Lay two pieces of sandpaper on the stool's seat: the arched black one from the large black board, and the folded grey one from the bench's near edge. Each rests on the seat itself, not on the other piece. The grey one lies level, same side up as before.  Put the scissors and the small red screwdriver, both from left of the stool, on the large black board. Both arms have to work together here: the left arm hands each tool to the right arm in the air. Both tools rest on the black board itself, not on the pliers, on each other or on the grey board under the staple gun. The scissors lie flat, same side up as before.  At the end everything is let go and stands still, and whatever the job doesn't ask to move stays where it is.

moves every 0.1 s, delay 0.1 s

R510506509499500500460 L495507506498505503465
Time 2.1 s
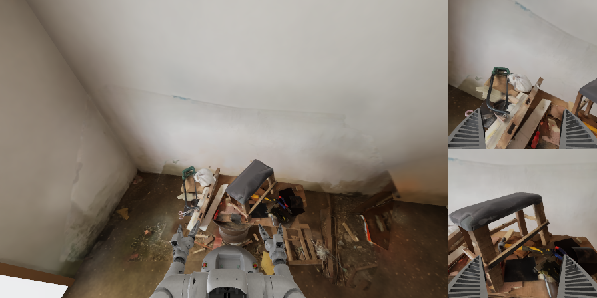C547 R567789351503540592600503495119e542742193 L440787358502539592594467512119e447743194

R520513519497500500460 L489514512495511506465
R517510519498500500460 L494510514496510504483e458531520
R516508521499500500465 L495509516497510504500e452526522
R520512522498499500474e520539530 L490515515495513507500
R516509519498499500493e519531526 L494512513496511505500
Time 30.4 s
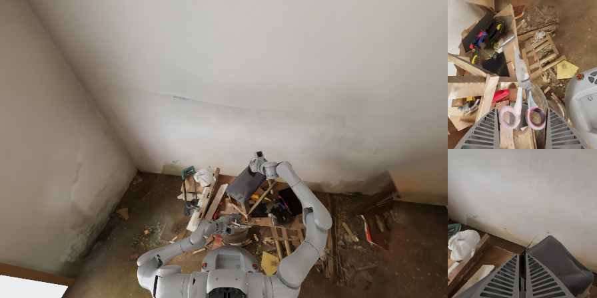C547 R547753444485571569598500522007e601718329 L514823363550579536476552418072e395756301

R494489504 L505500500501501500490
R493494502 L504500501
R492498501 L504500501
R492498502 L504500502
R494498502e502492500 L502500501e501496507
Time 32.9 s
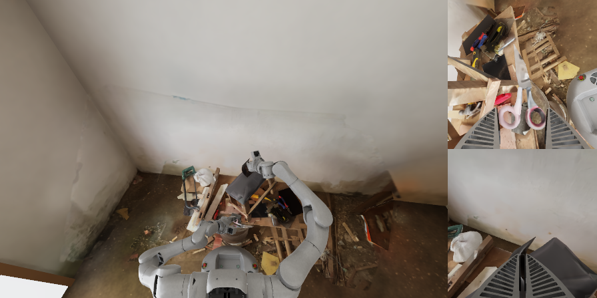C547 R543751445485570569598500522007e601714329 L517823363550579536475553419072e397755304

hold
hold
hold
hold
hold
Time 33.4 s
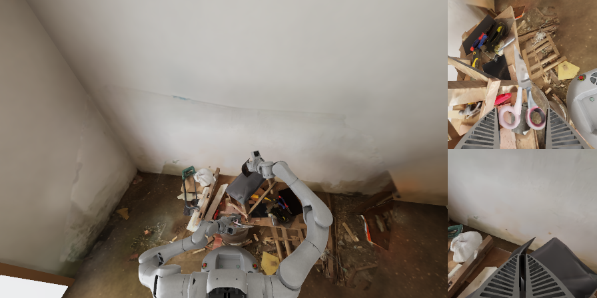C547 R543751445485570569598500522006e601714329 L517823363550579536475553419072e397755304

hold
hold
hold
hold
hold
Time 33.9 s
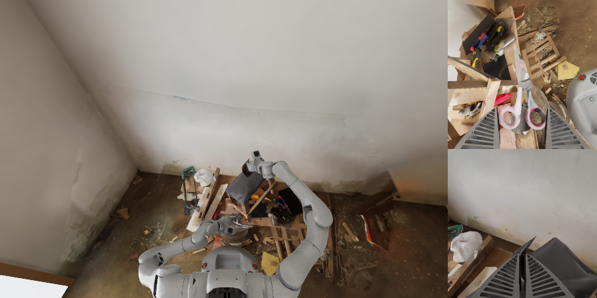C547 R543751445485570569598500522006e601714329 L517823363550579536475553419072e397755304

hold
hold
hold
hold
hold
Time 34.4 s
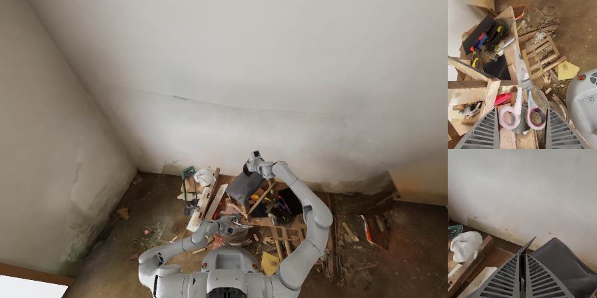C547 R543751445485570569598500522006e601714329 L517823363550579536475553419072e397755304

hold
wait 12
R512508503
R524517507
R530522507
R532521506
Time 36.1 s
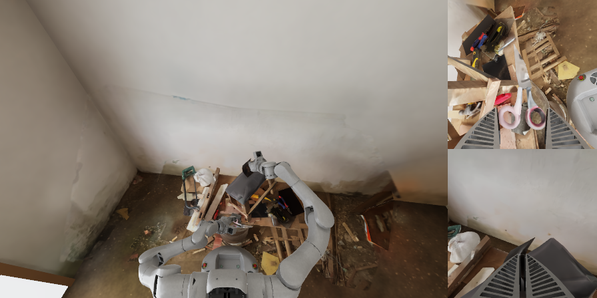C547 R546753447484570570598500522006e603715328 L517823363550579536475553419072e397755304

R534519507
R533517506
R531521505
R531524505
R528525504
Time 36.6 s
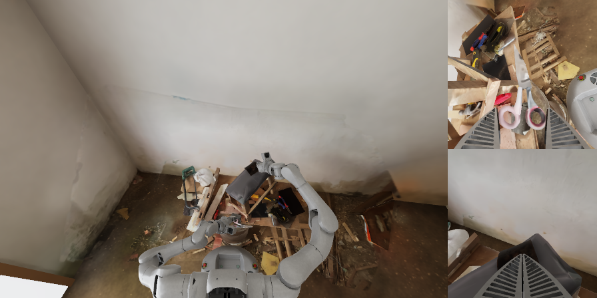C547 R562762451484570570597500522000e607718323 L517823363550579536475553419072e397755304

R518516502
R513516501
R513517502
R513518501
R510515501
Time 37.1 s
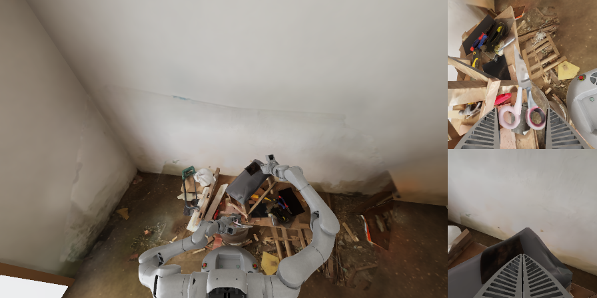C547 R569769452484570570598500522000e609720321 L517823363550579536475553419072e397755304

R509513501e500509497
R508512500e500508498
R505513498
R505510499
R506509500
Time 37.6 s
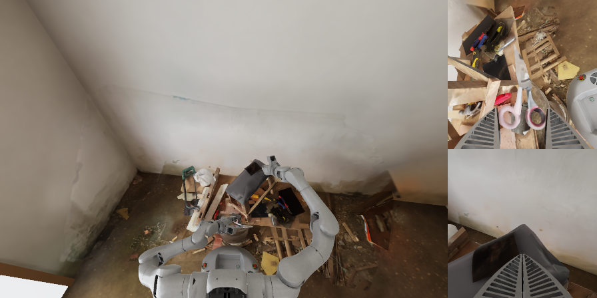C547 R572772453484570570598500522000e609722320 L517823363550579536475553419072e397755304

R505510500
R506509499
R505507499
R504506499
R503505499
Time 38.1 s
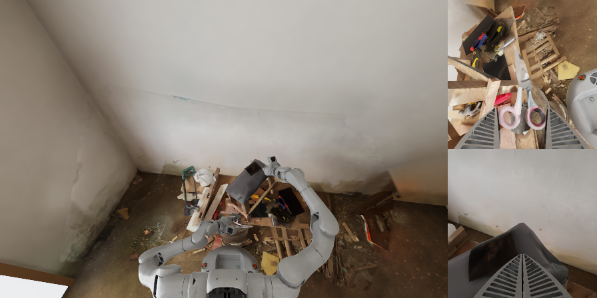C547 R573774453484570570598500522000e609723320 L517823363550579536475553419072e397755304

R503505499
R503504499
R503504499
R502503499
R502503499
R501502500
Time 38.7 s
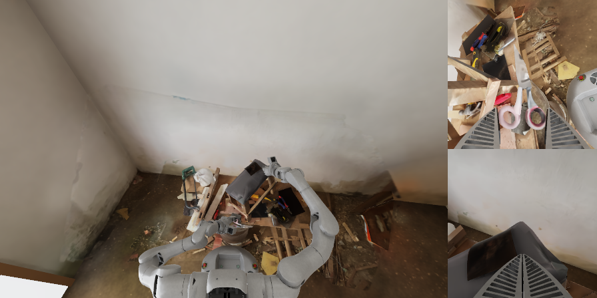C547 R573775453484570569598500522000e609723320 L517823363550579536475553419072e397755304

hold
hold
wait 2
R500492487501498500540
R501485474501497500540
R505480468501498499539
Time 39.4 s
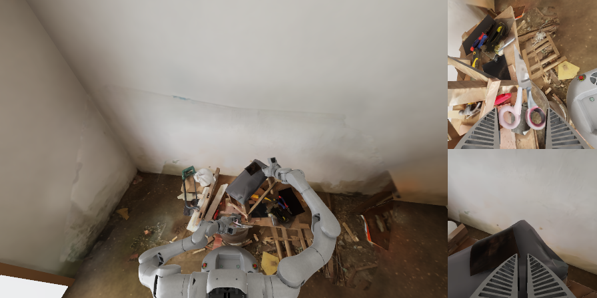C547 R573774450483570569597500524023e611723317 L517823363550579536475553419072e397755304

R506489479500499499517
R507496477501496498507
R505499468502492496500
R508499464502491496500
R507498477501495498500
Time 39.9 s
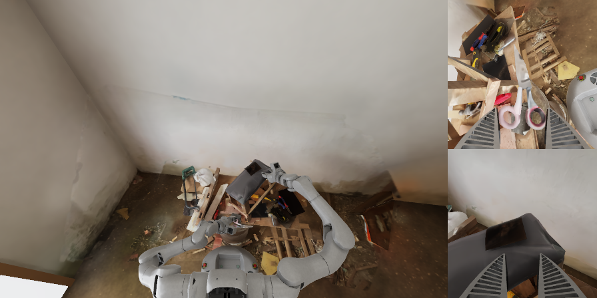C547 R574770437480569569595497531049e619720307 L517823363550579536475553419072e397755304

R508500477502495497500e511501475
R505501470503492496500e514499467
R507513460501491496500
R507506474501494497500
R508503476502495497500
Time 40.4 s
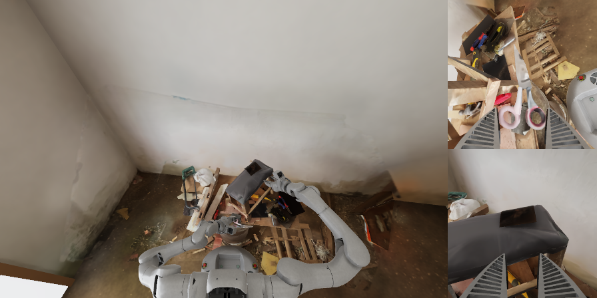C547 R576771422474568568589490544049e626719291 L517823363550579536475553419072e397755304

R505505469502492497500
R506528448498490495500e499534458
R506534448496491495500e498536463
R506536439497489495500e495547456
R509538432497488495500e493553448
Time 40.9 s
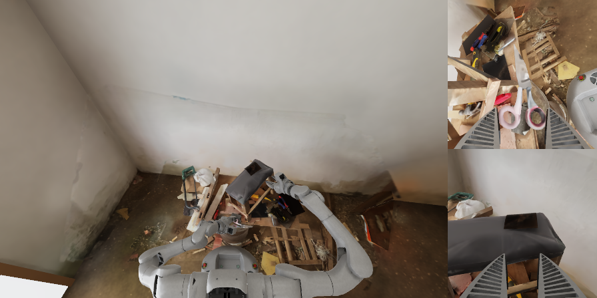C547 R576765418471564571584482551049e626724283 L517823363550579536475553419072e397755304

R514540427497488494500e492553440
R518537439496493496500e493542450
R517534454495497497500e495528463
R502535461495495498500
R496518467501491497500
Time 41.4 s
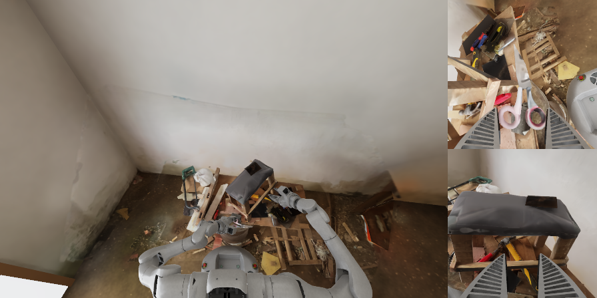C547 R579774398466567566575477562049e623740268 L517823363550579536475553419072e397755304

R493519462501489497500
R494516472500493499500
R493516475500493498500
R492515472502491496500
R489519467502489496500
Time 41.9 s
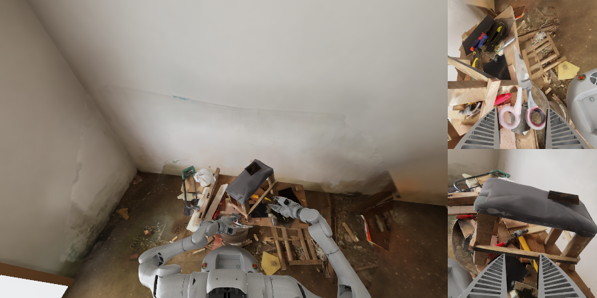C547 R576781384461568562563471572049e621744254 L517823363550579536475553419072e397755304

R492514477501493498500
R491514479501494498500
R488515476502492497500
R485519470502491497500
R491512480501494498500
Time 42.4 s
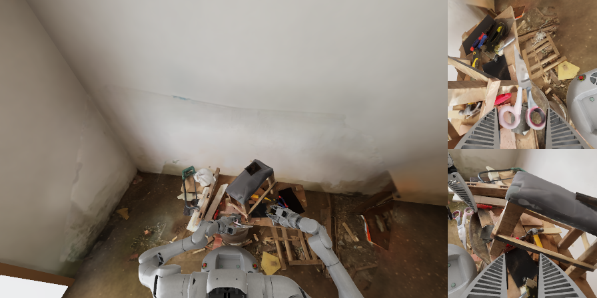C547 R571789372456568558550465579049e618746241 L517823363550579536475553419072e397755304

R488512482501494498500
R484515480503492497500
R478520474502490497500
R486512483501494498500
R483510487502493497500
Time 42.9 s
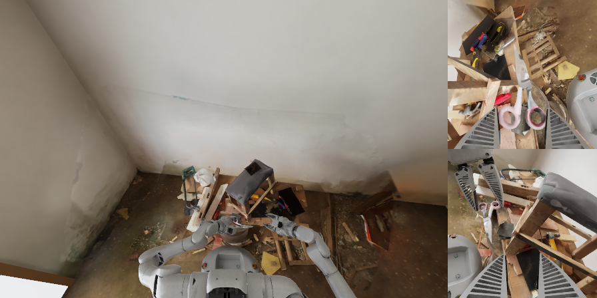C547 R564797362452569554537461584049e615746232 L517823363550579536475553419072e397755304

R476513487503490496500
R470515484503488496500
R468514489503488495500
R465513493503488495500
R464511496504488495500
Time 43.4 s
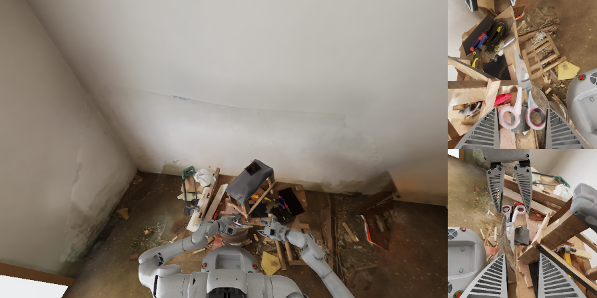C547 R551805355448571547519456588049e616744232 L517823363550579536475553419072e397755304

R478504500503493497500e504500512
R480506504502495498500
R475513507502495498500
R474514510503495498500
R485508511503496498500
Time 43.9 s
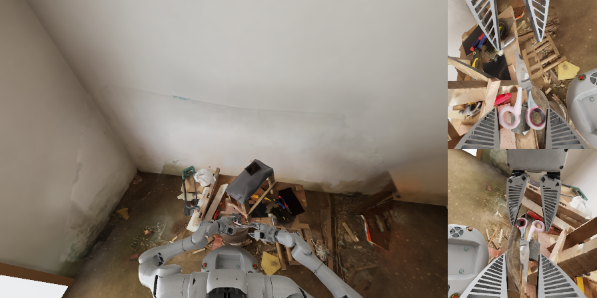C547 R536813354445572542506453588049e620743241 L517823363550579536475553419072e397755304

R490507512503498498500
R489509512e498510515
R491508512e495515512
R494501516
R496501513
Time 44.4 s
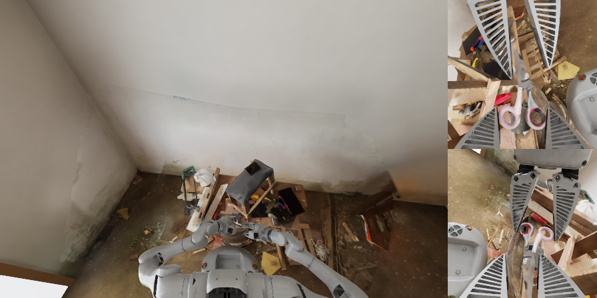C547 R529819356445573541502452588049e620745249 L517823363550579536475553419072e397755304

R497501512e494513504
R498501510e492515501
R497500508
R498501507
R498502506
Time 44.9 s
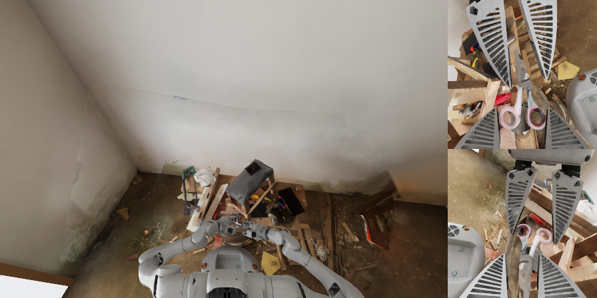C547 R527821359445573542502451587049e618750251 L517823363550579536475553419072e397755304

R498501507e494510501
R499500507e494510500
R500499505
R501499504
R501499503
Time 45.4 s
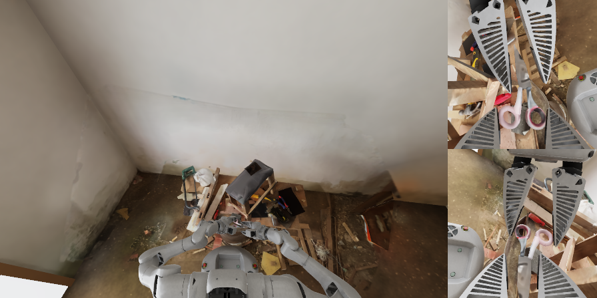C547 R526822360445572542502451587049e617752251 L517823363550579536475553419072e397755304

R501499502
R502499502
R501499502
hold
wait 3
R500500500500500500460
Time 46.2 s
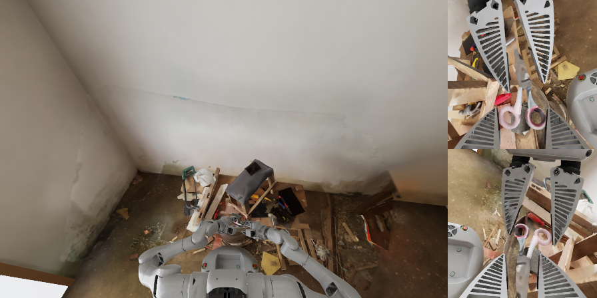C547 R526822361446572543503451587049e617752252 L517823363550579536475553419072e397755304

R500500500500500500460
R500500500500500500470
R500500500499500500481
R500500500500500500482
R500500500500500500482
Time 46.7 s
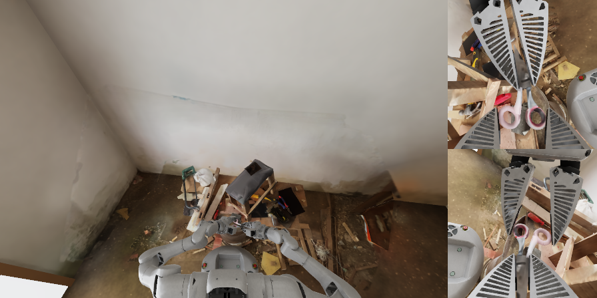C547 R527822361446573542503451587019e617752252 L517823363550579536475553419072e397755304

hold
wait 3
L500500500501501500522
L500500500501501500522
L500500500500500500516
L501500499
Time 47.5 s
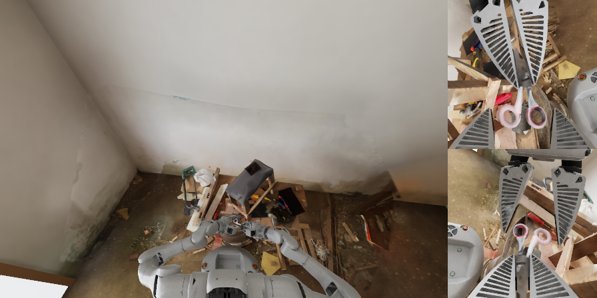C547 R527822361446572542503451587019e617752252 L517823364550578536475554420090e396755303

hold
hold
hold
R515497498 L488494496
R529495496 L476486493
R533500487 L469485491
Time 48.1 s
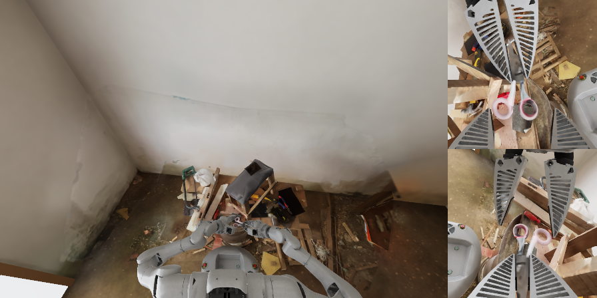C547 R531819363446572544503449586019e617751250 L514821363551578537475554419091e394754302

R519504486 L481492493
R519505491497504503490 L487498496499495499500
R529500499498508505490 L487498498498490497500
R532501498497509505490 L484499498496489497500
R532503500496510505490 L483501498496488497500
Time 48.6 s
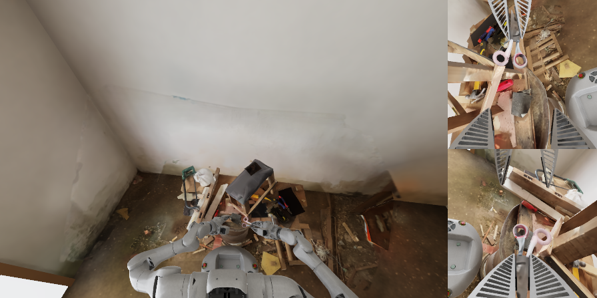C547 R546818361447571546510451587019e616749241 L504817362549578539483552417091e387749296

R533502505497512506490 L482502500497487497500
R532501507497512506490 L483504498496488497500
R532502507497512506490 L483504499496488497500
R534501508497512506490 L483504501496488497500
R532502508497512505490 L485505500497489497500
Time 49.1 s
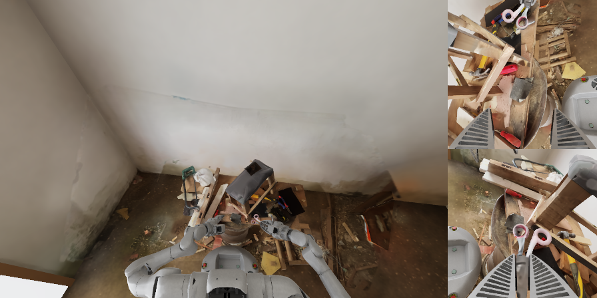C547 R562819364450568553532458585019e612751234 L495817363544578545504548412091e386751289

R532502509497512505490 L486506502497488497500
R534502511497513506490 L485507502496487496500
R531502511498512505490 L487505503496488496500e508516486
R531503513498512505490 L488507502496488497500e511518488
R533503516498513506490 L488508504496487497500
